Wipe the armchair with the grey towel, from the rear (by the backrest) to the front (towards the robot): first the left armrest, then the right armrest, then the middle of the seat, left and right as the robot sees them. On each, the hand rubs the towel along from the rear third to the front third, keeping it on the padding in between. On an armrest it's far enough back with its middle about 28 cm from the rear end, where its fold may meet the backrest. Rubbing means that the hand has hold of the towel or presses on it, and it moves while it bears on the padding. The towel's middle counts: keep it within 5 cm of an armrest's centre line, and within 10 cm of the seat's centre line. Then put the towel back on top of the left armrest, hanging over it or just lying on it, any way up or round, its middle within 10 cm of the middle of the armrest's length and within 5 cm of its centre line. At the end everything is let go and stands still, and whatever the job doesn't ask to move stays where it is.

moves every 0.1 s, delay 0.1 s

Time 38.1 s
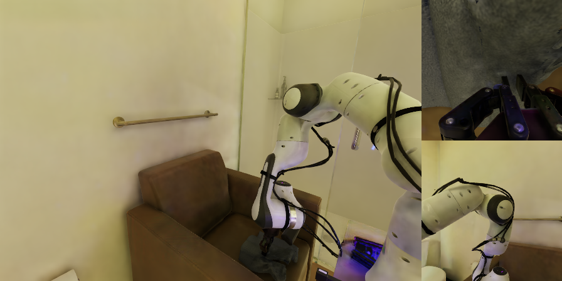C512 R565665421492599507435500424017e586500403

R499504501
R499504501
R499504501
R499504501
R499504501
R499504501
R499504501
R499504501
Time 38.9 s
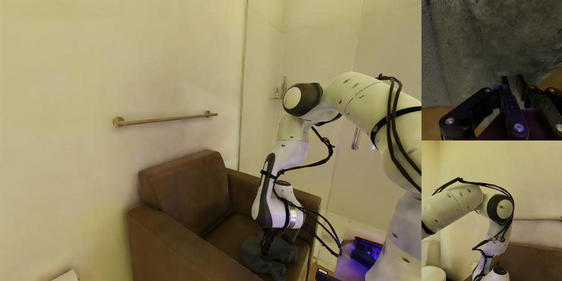C512 R565665421492599507436500423017e586500403

R495483502
R492462503500500499490
R489448503
R488438500
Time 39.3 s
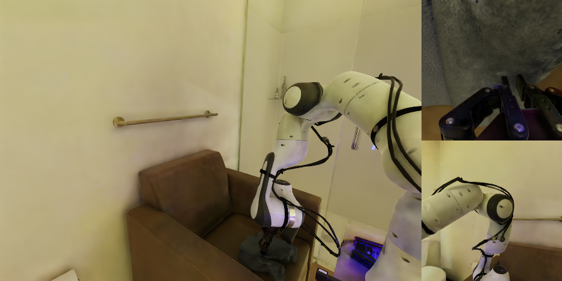C512 R563663422491599507435500424017e585498402

R486435495
R485436491498500498490
R477435487
R471432485
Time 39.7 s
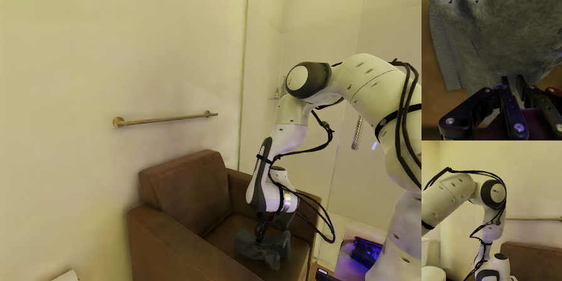C512 R557649424491599506437499423017e582484394

R464432484500502499490
R460432482
R459433481501502499490
R459435482502503499490
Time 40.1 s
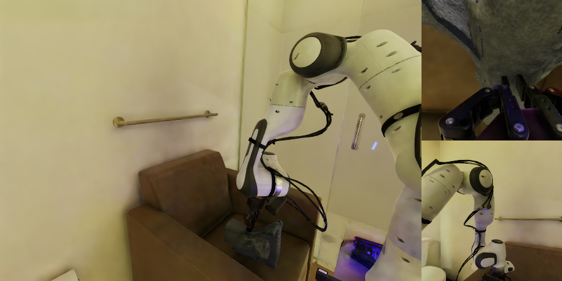C512 R544633421491599506437499422017e575471379

R458436482502503500490
R458437482501503500490
R462444483501503500490
R467451485
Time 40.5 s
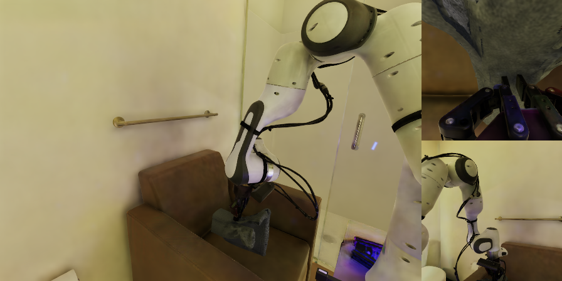C512 R529618416491599507437500422017e570461363

R468459486
R468466486
R466471486501502500490
R464474485
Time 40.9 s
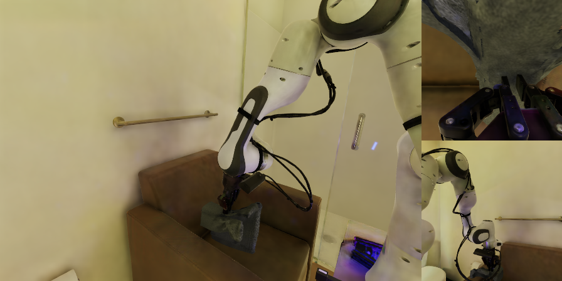C512 R517608412490599507437500422017e570456353

R462478484
R461481483501502500490
R460486482
R460490482501502500490
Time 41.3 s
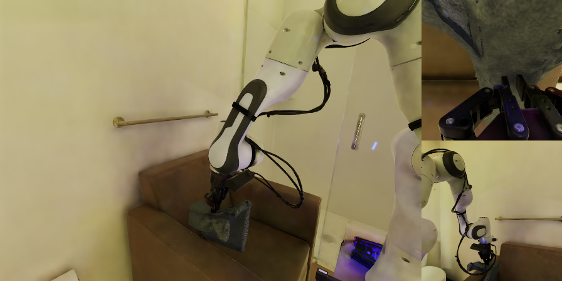C512 R505604406489599508437499422017e568456348

R461493483502503500490
R460497484502503500490
R459500484502502499490
R459502485502502499490
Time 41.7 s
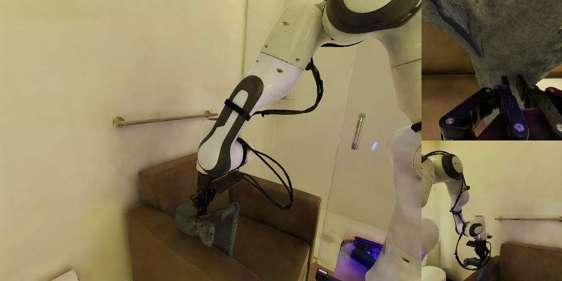C512 R492602398487599508437498423017e566457345

R458502486502502499490
R458502487503502499490
R462512491503502499490
R466521494503502499490
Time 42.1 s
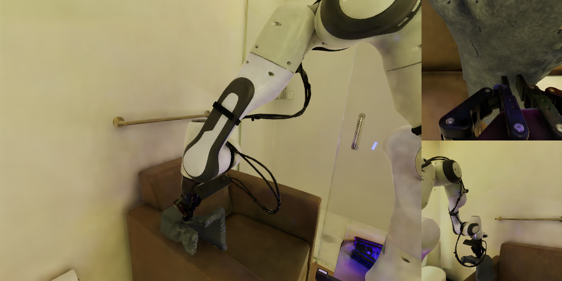C512 R480603392487599508437498423017e560460342

R478534503502502499490
R487541509502502499490
R492533511502502500490
R495529514502502501490
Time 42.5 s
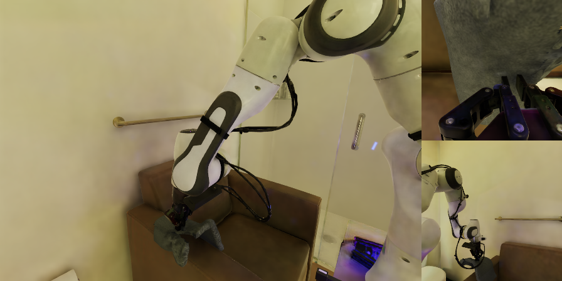C512 R475611390489599509437500422017e553467343

R496524514502502502490
R497520514501502503490
R496514511501501503490
R496512510
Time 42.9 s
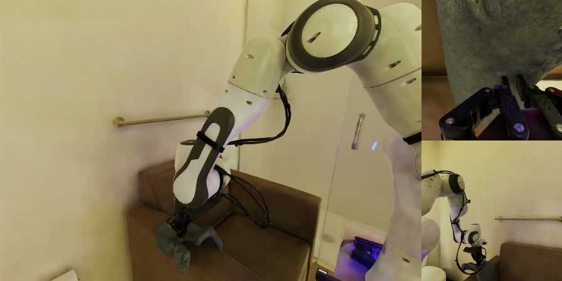C512 R477619393490599509436501423017e549472345

R496509510
R496509509
R497508508
R497508508
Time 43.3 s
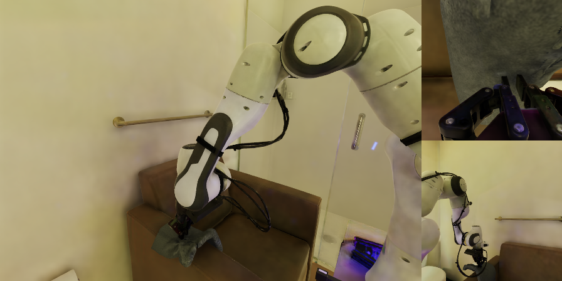C512 R477623395490599509436500423017e548474348

R496508506
R495509505
R494507504
R494505503
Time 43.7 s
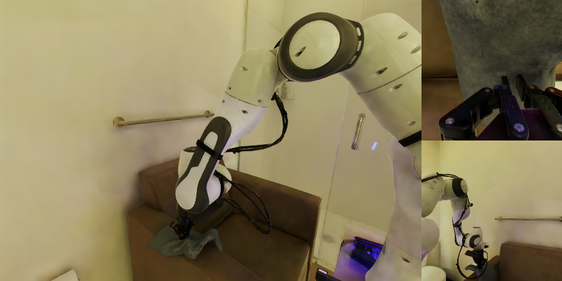C512 R478625396490599509436500423017e547475349

R494503503
R494503503
R494503503
R494503503
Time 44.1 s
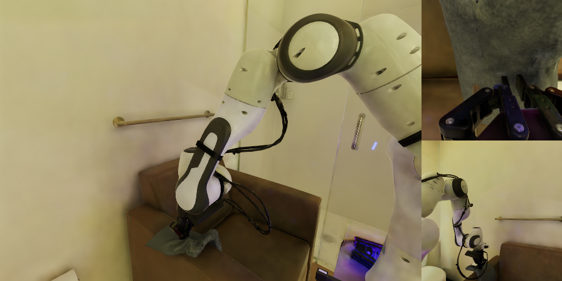C512 R478625396489599509436500423017e547476349

R495502503
R496502502
R497502502
R498501501
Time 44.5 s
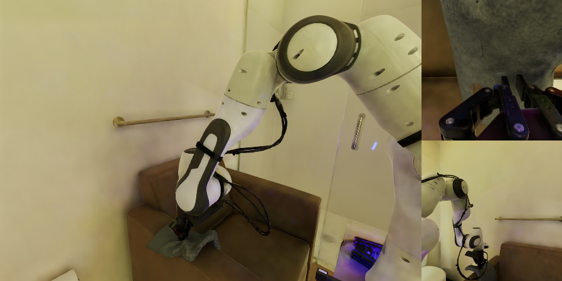C512 R477626397488599510436500423017e547476349

R498501501
hold
hold
hold
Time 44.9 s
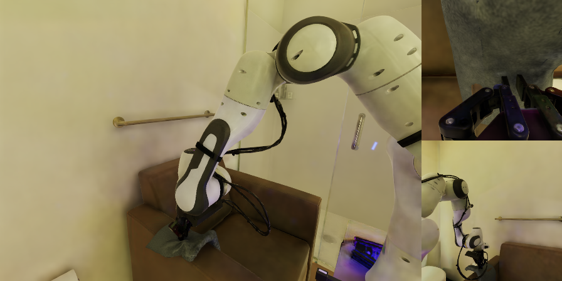C512 R477626397488599510436500423017e547477350

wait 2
R500501500500500500540
R500501500500500500540
R500501500500500500540
R503501500500501499532
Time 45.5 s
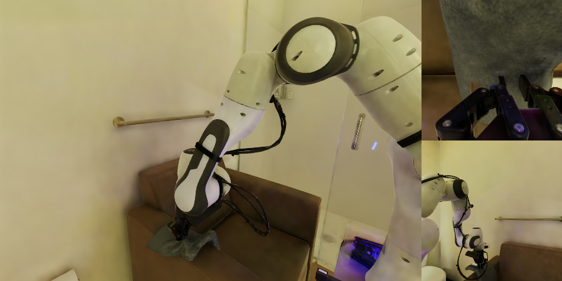C512 R475626397487599510436500423030e546477350

R506500500500501499523
R506499500500501499514
R506498500500501499505
R505497500
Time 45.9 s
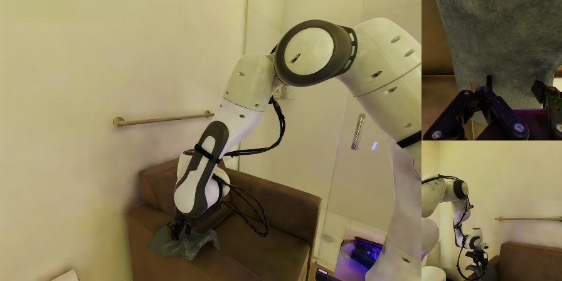C512 R475627397487599510436500423057e546478350

R505497499
R505497499
R504497498
R504497498
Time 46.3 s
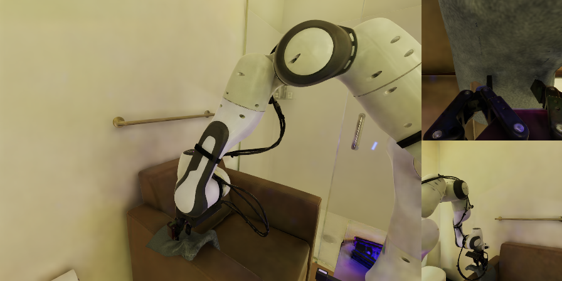C512 R476627397487599511436500423057e546478350

R503497498
R503497497
R503477496
R504458496
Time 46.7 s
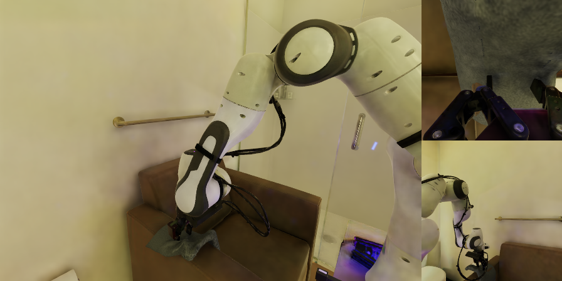C512 R477627397488599511435500424057e547476349

R507439493500500500515
R511427490499499499515
R514429488499499499521
R516436488499499499512
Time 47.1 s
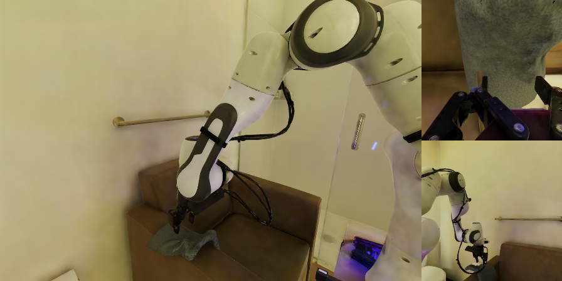C512 R478613397487599511435500424070e553468345

R517445488499499499516
R516452490500499499510
R511467493500499500507
R506479495
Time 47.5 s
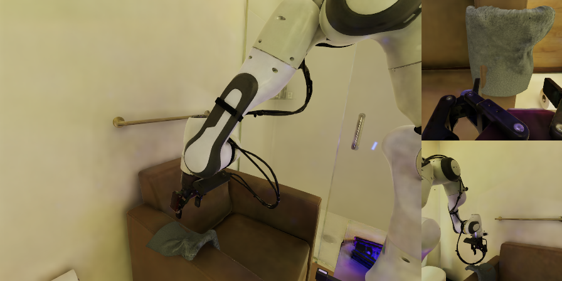C512 R482598394488599510435500424087e563458341

R502489498
R499494500
R497495501
R495494502
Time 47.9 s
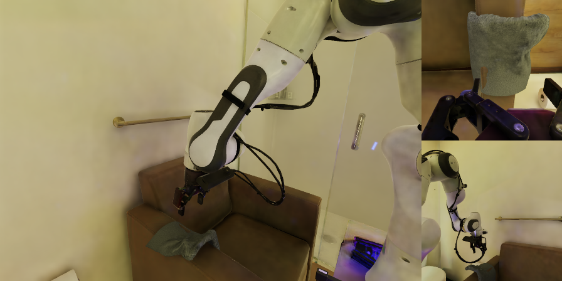C512 R484595393487599510435499424087e566455340

R495494502
R496495502
R496496501
R497498501
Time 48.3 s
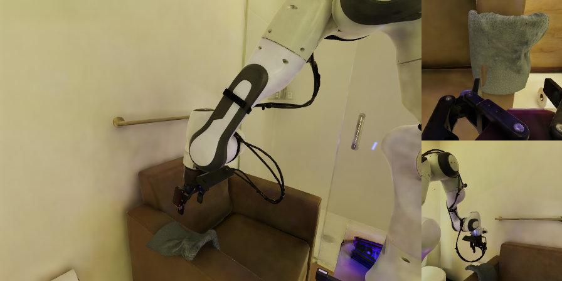C512 R484594393487599510435500424087e567455340

R498500501
hold
hold
hold
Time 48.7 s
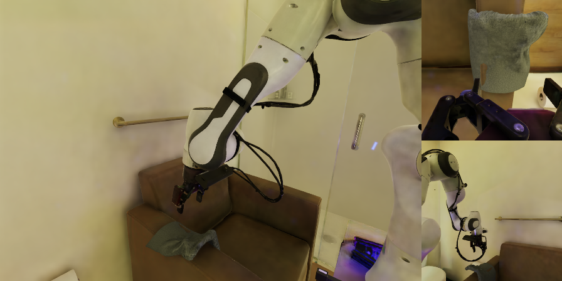C512 R483593393487599510435500424087e567455340

hold
hold
hold
hold
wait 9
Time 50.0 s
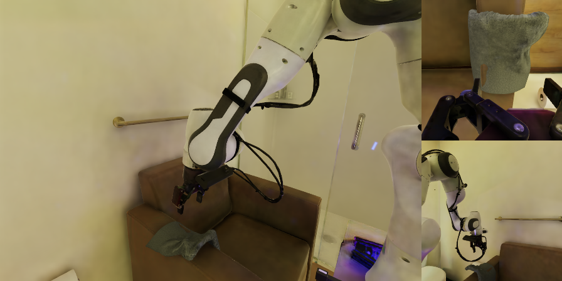C512 R483594393488599510435500424087e567455340

hold
hold
hold
hold
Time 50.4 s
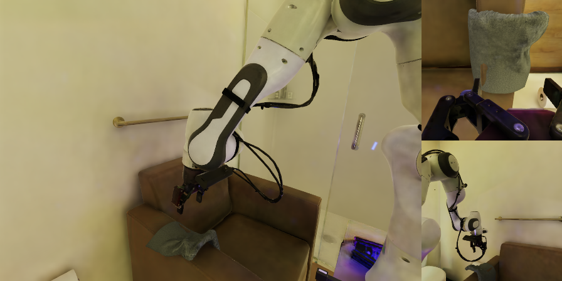C512 R483594393488599510436500424087e567455340

done
